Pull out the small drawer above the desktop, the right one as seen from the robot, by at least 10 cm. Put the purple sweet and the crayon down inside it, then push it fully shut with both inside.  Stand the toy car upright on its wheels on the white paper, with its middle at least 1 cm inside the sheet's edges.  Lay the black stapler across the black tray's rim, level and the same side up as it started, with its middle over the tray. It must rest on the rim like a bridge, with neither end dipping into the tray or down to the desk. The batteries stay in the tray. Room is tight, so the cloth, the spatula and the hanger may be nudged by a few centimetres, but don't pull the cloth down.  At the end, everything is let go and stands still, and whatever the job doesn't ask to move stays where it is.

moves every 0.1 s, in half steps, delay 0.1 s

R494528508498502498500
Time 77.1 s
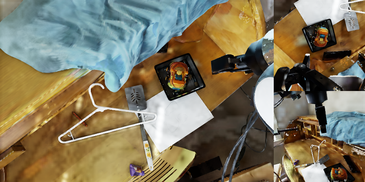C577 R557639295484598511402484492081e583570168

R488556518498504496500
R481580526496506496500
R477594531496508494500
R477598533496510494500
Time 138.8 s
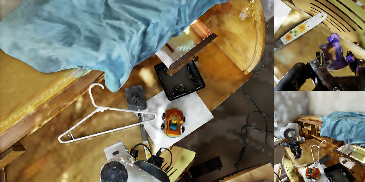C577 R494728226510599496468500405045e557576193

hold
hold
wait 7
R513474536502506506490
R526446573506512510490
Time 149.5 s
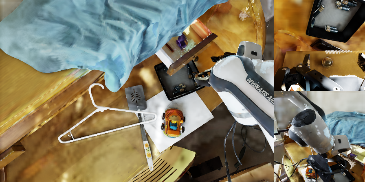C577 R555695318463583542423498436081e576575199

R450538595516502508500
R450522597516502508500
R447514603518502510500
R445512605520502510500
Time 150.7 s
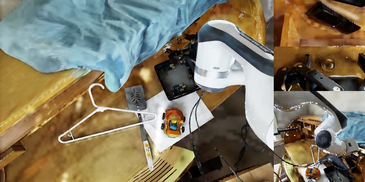C577 R532699346450565557424498435081e574588223

R466514577
R474514563
R485514550
R493514542
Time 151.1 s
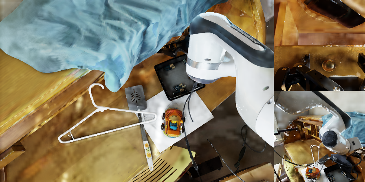C577 R527699352449564558424499435081e573592227

R497514536
R497514534
R514518510
R528522493
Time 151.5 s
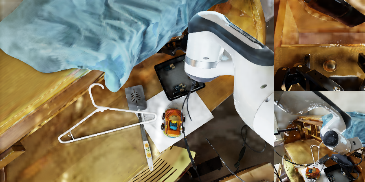C577 R527699353450564558424499435081e573592228

R539524479
R537522479
R535516475
R529508473
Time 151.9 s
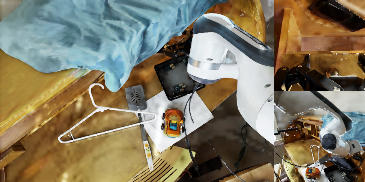C577 R532703350451565559423499437081e574592227

R525504471
R521500472
R519500476
R517500478
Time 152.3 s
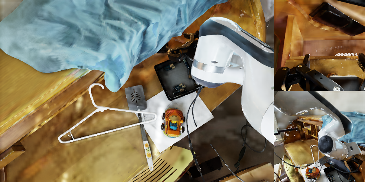C577 R535704347452565559422500437081e575591226

R516500480
R516500482
R516500484
R512500488
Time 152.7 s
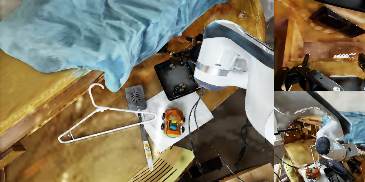C577 R537704344452565559423500437081e576589224

R508498492
R506498496
R504498500
R504498500
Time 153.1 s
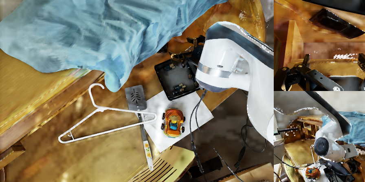C577 R537704343452565559423500437081e576589223

R504498500
R504498500
hold
hold
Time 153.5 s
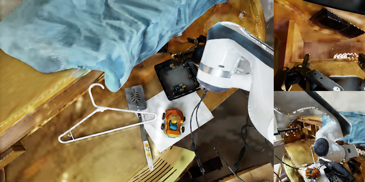C577 R538704343451564559423499436081e576589223

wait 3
R500504500e500502502
R500508500498496498500e504504506
R498518498498494496500e508508510
R498528498496488494500e512514516
R496542496492484494500e519520524
R496554498490480492500e525528533
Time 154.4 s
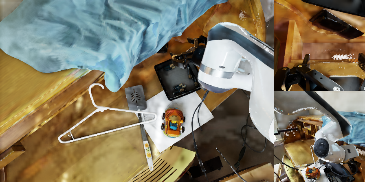C577 R538705342450566557426501433081e577589224

R494564500488480494500e531536541
R492568502486480494500e537542545
R488568504486478496500e541546547
R486564508488478496500e547550547
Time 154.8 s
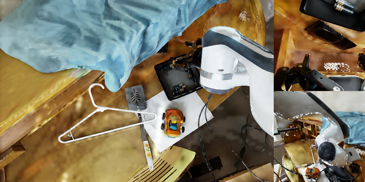C577 R538713339447571547434501425081e581592227

R484558514490478496500e551554547
R484552520492478498500e555558545
R483544526494480498500e559560543
R483536532498482500500e561562541
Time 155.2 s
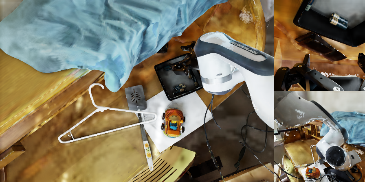C577 R536721337444575536446499416081e588597231

R483528536500484500500e563562538
R483520540502486502500e563562534
R485512544504488502500e563562530
R487504548506490502500e561560525
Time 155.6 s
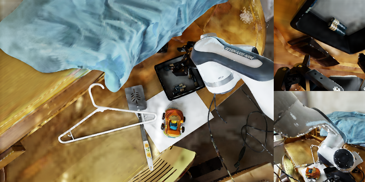C577 R534724337441576528456500410081e596602234

R489496550508492504500e559558521
R491490552510494504500e556556519
R493488552510498504500e550552515
R495486550510500504500e542546513
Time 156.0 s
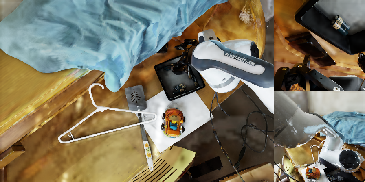C577 R533724339439575525464502407081e602607235

R497486548508502504500e534542513
R497488546508506504500e526536513
R499490544506508504500e518530512
R499492540504508504500
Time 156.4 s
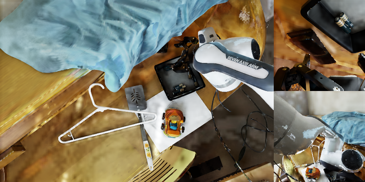C577 R533723340438575525466504406081e606609235

R499492540504508502500
R499492540504508502500
R499494538504508502500
R499496534504508502500
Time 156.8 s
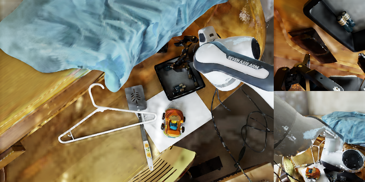C577 R533722342438574526465504406081e607610236

R499500524502506502500
R500502512
R500502504
hold
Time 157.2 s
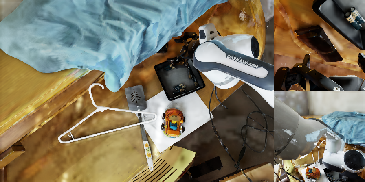C577 R533722345438573529463505407081e607613237

hold
R500496498
R502498496
R502498496
R502498496
R502498496
R502498496
R502498496
R492512512
R483528530
R473542545
R465554557
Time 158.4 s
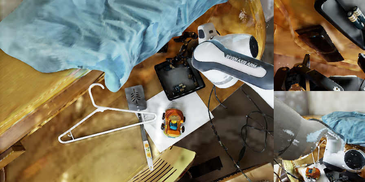C577 R532723347439574529463506407081e605615239

R461562561
R461566561
R471554547
R473554537
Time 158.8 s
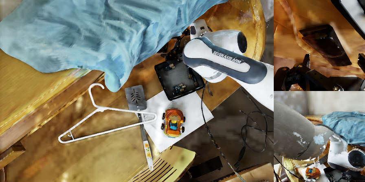C577 R526730354439574530462506408081e600621244

R473550529498500502500
R477544521
R478542515
R478540511
